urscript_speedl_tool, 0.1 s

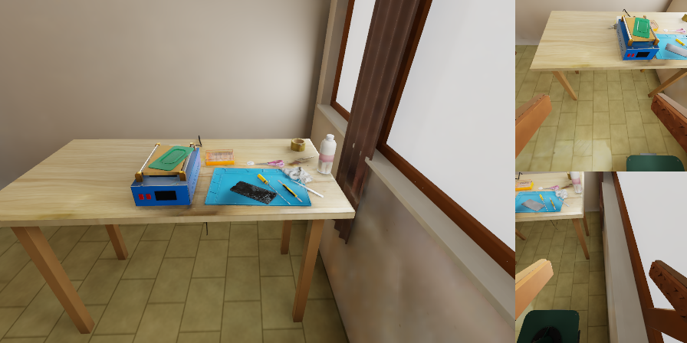R 462 194 131, 1 61 79, 100 1 -2, 72. L -501 176 260, 0 63 78, 100 -2 2, 72. Base. Head 0 31. Camera 518, 1 51 86, 100 -3 0

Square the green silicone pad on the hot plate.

speedl(in_tool([0.001, 0.001, 0.000, 0.00, 0.00, 0.00]), a=5) # right
rq_move(0) # right
speedl(in_tool([0.000, 0.001, 0.000, 0.00, 0.00, 0.01]), a=5) # left
rq_move(0) # left
set_base([0.016, 0.003, 0.00])
set_head([0.00, 0.00])
